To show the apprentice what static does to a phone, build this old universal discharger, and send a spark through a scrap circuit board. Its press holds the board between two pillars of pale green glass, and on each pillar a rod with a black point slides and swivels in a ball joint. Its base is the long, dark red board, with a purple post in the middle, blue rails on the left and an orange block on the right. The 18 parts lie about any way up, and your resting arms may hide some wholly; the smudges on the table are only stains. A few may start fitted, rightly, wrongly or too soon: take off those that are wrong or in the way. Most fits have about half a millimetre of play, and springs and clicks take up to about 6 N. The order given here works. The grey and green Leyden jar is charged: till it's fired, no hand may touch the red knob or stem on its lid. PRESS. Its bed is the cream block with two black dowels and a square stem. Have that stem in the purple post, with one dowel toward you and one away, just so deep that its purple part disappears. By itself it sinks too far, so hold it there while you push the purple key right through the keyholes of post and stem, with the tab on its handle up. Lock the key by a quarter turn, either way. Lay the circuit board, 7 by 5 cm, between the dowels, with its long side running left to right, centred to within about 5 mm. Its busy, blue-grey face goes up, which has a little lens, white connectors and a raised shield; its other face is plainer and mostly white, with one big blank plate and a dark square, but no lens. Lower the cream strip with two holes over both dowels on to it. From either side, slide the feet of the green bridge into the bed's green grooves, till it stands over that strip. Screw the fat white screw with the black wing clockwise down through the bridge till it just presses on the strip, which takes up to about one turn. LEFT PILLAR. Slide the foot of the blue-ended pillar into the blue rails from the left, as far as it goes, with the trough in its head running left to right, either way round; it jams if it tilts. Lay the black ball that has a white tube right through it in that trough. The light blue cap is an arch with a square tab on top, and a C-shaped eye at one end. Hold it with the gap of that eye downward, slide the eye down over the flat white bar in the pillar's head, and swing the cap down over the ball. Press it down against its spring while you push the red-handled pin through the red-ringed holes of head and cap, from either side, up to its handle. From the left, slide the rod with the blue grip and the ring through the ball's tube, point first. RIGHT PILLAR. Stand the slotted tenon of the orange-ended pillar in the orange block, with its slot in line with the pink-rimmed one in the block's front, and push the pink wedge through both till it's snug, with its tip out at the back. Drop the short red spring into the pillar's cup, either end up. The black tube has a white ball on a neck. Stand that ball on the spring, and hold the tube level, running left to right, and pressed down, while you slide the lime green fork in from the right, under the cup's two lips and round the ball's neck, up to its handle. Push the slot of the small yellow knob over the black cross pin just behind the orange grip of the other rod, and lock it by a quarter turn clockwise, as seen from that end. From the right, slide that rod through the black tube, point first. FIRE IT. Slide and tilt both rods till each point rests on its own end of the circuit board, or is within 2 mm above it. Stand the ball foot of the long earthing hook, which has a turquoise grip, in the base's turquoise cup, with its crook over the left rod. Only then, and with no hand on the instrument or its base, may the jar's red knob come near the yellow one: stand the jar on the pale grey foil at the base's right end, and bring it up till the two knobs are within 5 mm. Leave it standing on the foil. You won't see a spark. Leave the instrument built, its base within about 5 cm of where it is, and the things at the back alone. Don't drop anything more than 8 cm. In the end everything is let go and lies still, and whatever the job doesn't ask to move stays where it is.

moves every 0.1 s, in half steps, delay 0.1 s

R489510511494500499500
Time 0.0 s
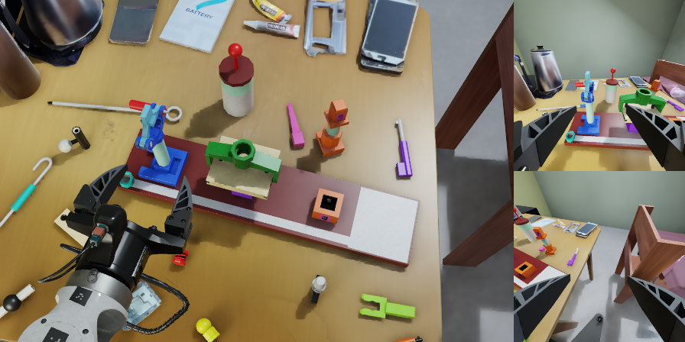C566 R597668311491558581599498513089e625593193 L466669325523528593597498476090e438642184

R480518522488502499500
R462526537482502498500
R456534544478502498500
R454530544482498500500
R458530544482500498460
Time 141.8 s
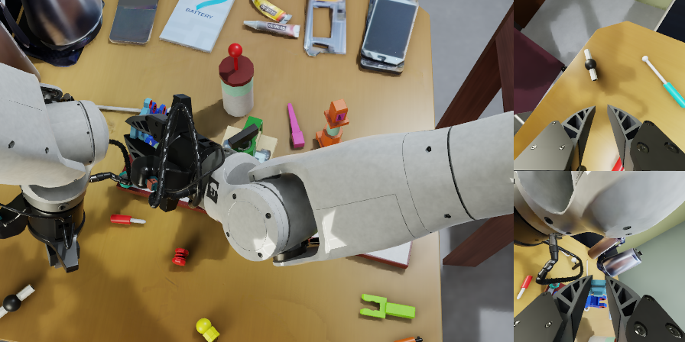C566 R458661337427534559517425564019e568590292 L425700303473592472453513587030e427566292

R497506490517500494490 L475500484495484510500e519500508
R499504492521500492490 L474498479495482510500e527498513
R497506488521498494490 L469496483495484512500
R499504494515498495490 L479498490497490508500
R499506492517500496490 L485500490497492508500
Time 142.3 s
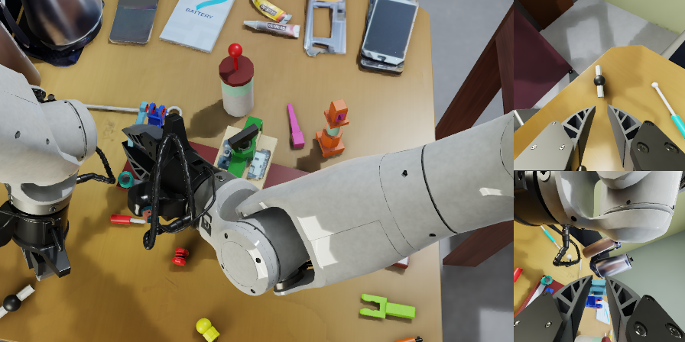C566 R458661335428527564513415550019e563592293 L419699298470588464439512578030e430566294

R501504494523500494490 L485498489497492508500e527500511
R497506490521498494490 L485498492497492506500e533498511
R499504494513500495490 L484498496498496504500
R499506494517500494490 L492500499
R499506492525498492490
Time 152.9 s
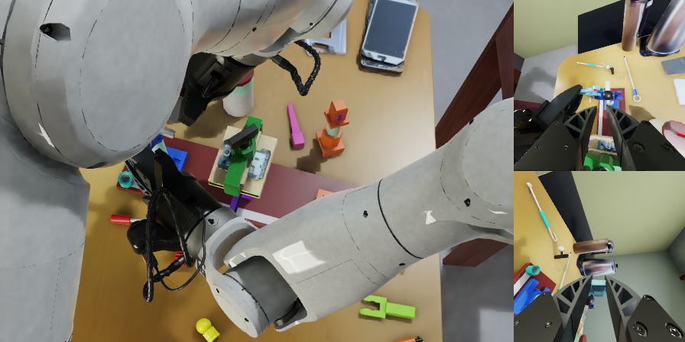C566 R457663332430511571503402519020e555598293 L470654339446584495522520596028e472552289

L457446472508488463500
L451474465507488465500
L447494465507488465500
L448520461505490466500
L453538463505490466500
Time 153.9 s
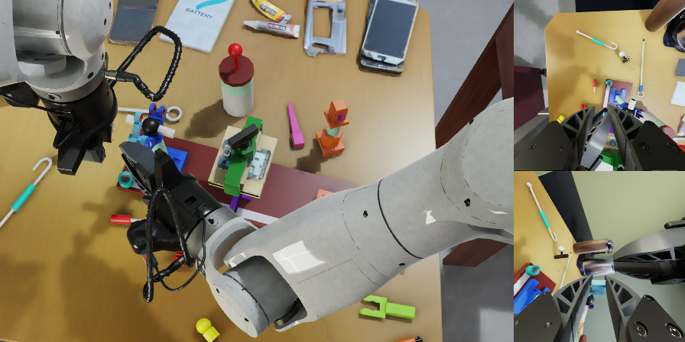C566 R457663332430511571503402519020e555598293 L451658326495600501512500599031e424542273

L480570480499498494500
L482572480
L486574481
L489576485
L489576485
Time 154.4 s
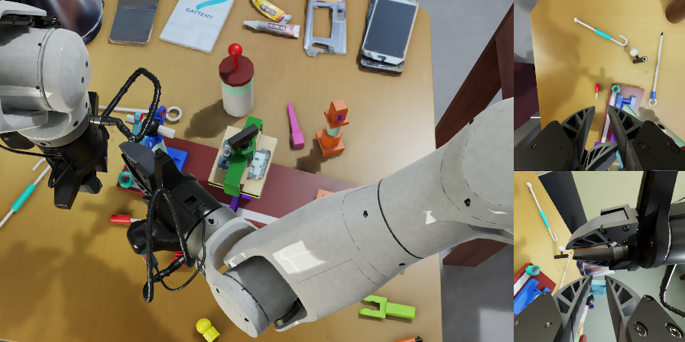C566 R457663332430511571503402519020e555598293 L447675323500600501511499599031e418550277

L491572489
L495562489
L499552492
L501542494
L500534496
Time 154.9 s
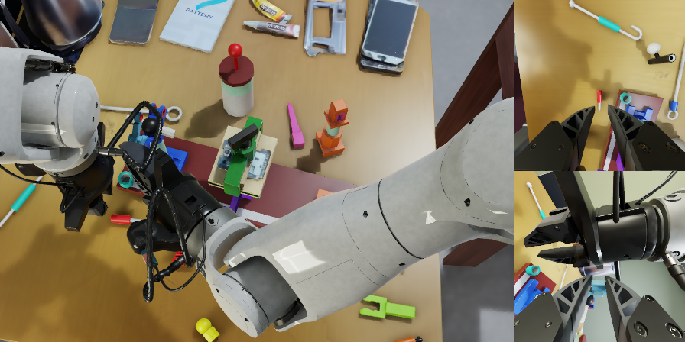C566 R457663332430511571503402519020e555598293 L445690322499600500511500599031e418558283

L500520498
L500516498
L500516500
L500518500
L502516500
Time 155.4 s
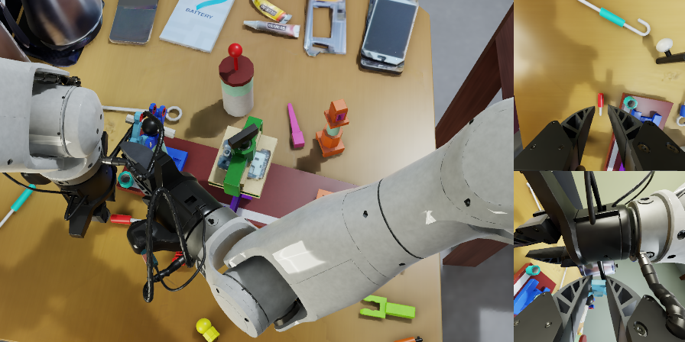C566 R457663332430511571503402519020e555598293 L445695321500600500511500599031e419562286

L502516500
L502516498
L500512498
L500506500
hold
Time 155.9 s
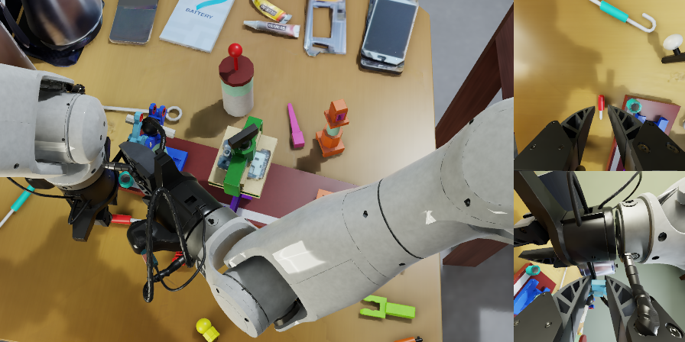C566 R457663332430511571503402519020e555598293 L445698321500600500511500599031e419564287

hold
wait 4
L500518500
L498530500500502498500
L496534496
L496528498
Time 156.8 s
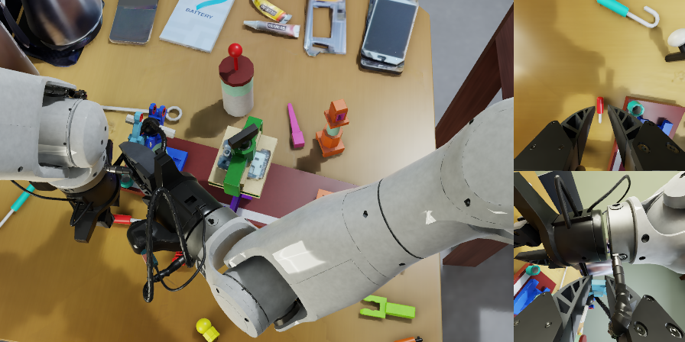C566 R457663332430511571503402519020e555598293 L445702322500600500512500599031e419567289

L498522498
L498512498
L500510498
L500512500
L500514498
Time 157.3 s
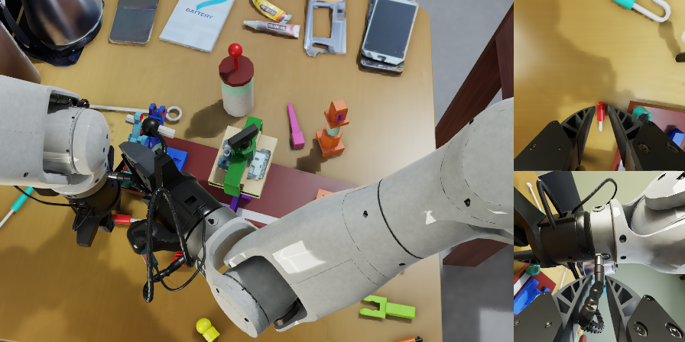C566 R457663332430511571503402519020e555598293 L444706321500600500512500599031e420570290

L500516498
L500514498
L500506498500500500470
L500502500500500500470
L500500500500500500483
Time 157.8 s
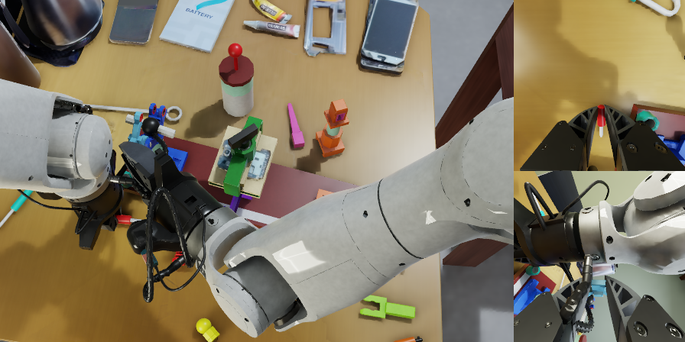C566 R457663332430511571503402519020e555598293 L444709321500600500512500599015e420572291

L500500500500500500489
L500500500500500500489
L500500500500500500489
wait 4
R500500502494500501490 L500488500
R502498504485500505490 L500476500
R503494508475502508490 L500450502498502500490
R505494509469502511490 L498432502
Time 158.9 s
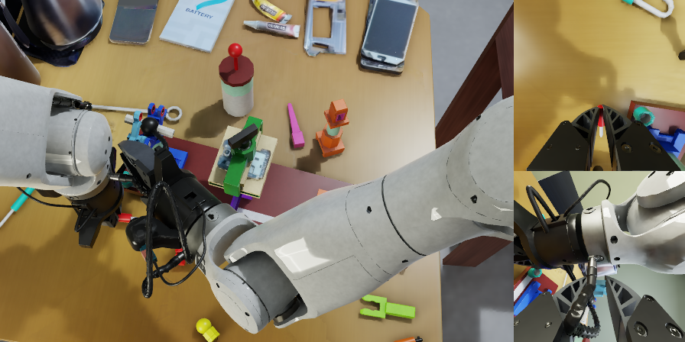C566 R457663332430514570505403525020e556597293 L445705321501600500513500599012e420570290

R505494507477502508490 L499444508
R505496509479502506490 L499444512498502502490
R503496508477500508490 L497434512494502501490
R505496511475500508490 L500426520498504502490
R505496509475500508490 L499428530498502502490
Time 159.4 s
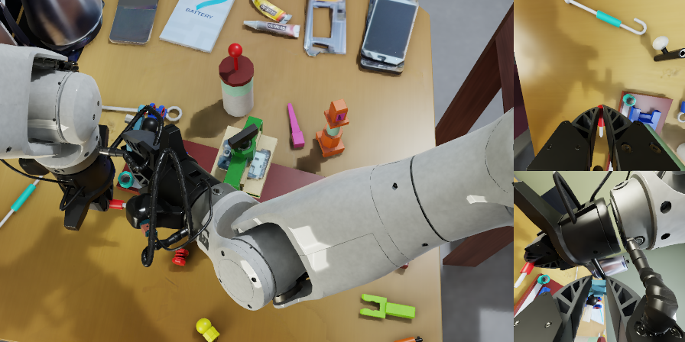C566 R457662334429524566512412546020e562594293 L445690322500600496515504599012e420560286

R505496511473502507490 L501430534496504502490
R505498511475502508490 L502432540496504502490
R505498511475500508490 L503440549496504502490
R505498511475500508490 L505446557494504501490
R505498511475502506490 L505450557494504501490
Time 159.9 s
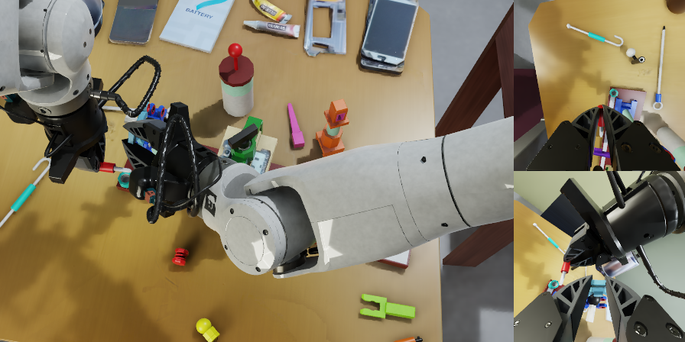C566 R458661336427534559518426565020e568591292 L445674331498599490518510598012e424554284

R505500511475502508490 L506466561494506503490
R505500513473500507490 L506480567492506503490
R505500513475500508490 L508488565490506503490
R505502511477502508490 L507506555490506503490
R505502511479502506490 L508520541490506503490
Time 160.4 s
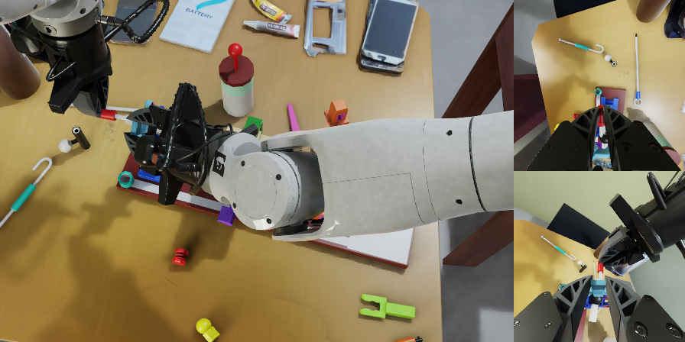C566 R459661338424542550522443580020e573591291 L446667347496598483524518596012e434559292

R505502509482500504490 L507526529490504503490
R503502506485500505490 L508520525492504501490
R503500506490502503490 L506516517
R503502508481502506490 L507514507496502502490
R505504511475500508490 L512510501
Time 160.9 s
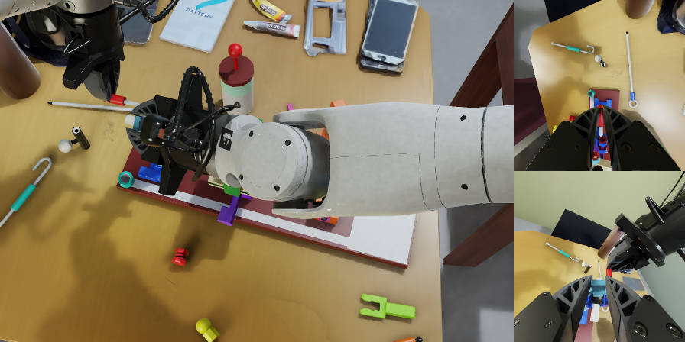C566 R459661340423546544524457587020e575592291 L447670354493597477527524593013e441570299

R505504511477500508490 L514510501
R505504511477502506490 L506506499
R505504511475502508490
R505504511477500508490 Le512498501
R503504510479500506490 Le514496501
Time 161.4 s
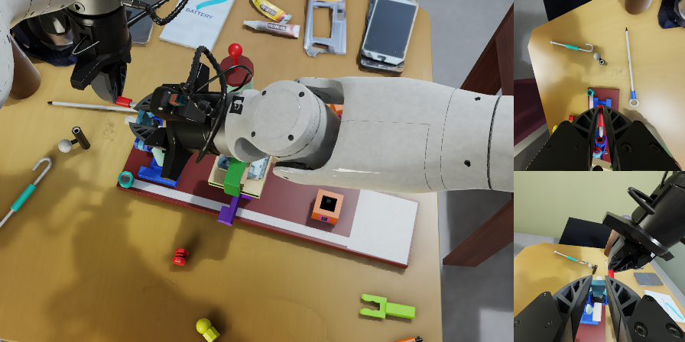C566 R460662342419549534526478594020e576594291 L449672354493597476527525593013e443572300

R503504508481502506490 L498496502
R501502506490502503490
hold
hold
hold
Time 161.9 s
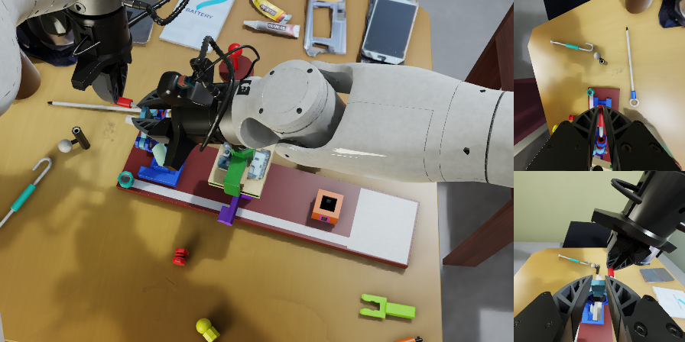C566 R460663343418550529527489596020e576596291 L449672354493597476527525593013e445572300

hold
hold
hold
R500502502494500501490
R502504502487500505490
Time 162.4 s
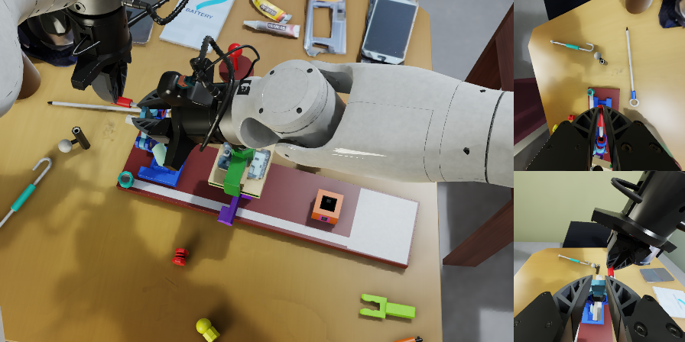C566 R460663343418550528527490596020e576596291 L449672354493597476527525593013e445572300

R503504506485500505490
R502506504485500505490
R500504504492500503490
hold
hold
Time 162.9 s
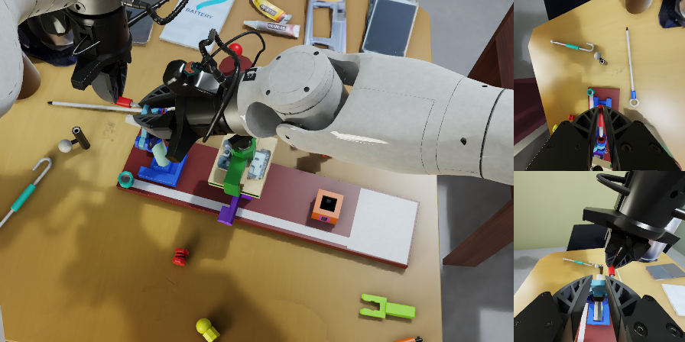C566 R461663344416549523527501596020e576598291 L449672354493597476527525593013e445572300

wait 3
L502500500
L506500499
L506500499
L510500497
L515500493
L513500495
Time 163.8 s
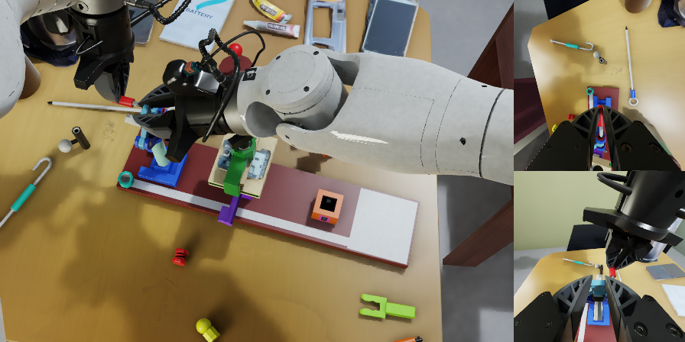C566 R460663344416549523527501596020e576598291 L450672354493597476527525593013e446571300

L513500495e514498501
L515502495e516498502
L512500497
L512500497
L515500495
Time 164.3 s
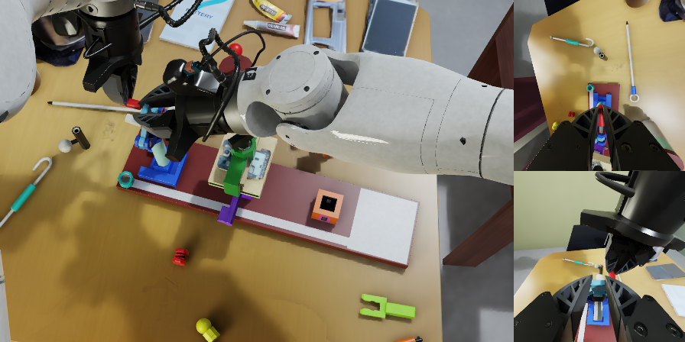C566 R461663344416549523527501596020e576598291 L453672353492597476527525593012e448570300

L515500495
L515500495
L517500496
L515500495
L510500497
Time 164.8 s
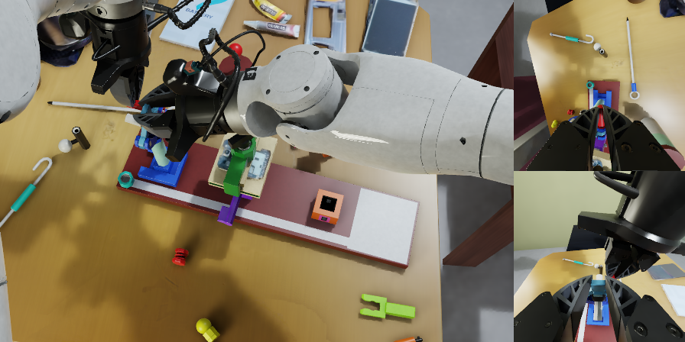C566 R461663344416549523527501596020e576598291 L456672352492597476527525593012e449569300

L510500497
L510500497e512500501
L508500497e512500501
L506500497
L506500497
